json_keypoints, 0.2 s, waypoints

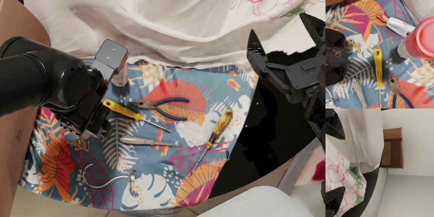R 491 -234 213, 96 13 -24, 13 -99 0, 92. L 395 140 37, 1 0 -100, -64 -77 0, 22. Camera 150 47 1088, 24 -5 -97, -21 -98 0
{"right": {"points": [375.1, -249.3, 240.9, 483.4, -178.5, 212.4, 498.0, -289.9, 213.0]}, "left": {"points": [394.3, 139.7, 157.3, 381.5, 123.3, 37.3, 408.5, 155.8, 37.4]}}

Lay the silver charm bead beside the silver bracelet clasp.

{"left": {"points": [394.5, 137.8, 156.5, 381.4, 121.3, 36.5, 408.1, 153.4, 36.5]}}
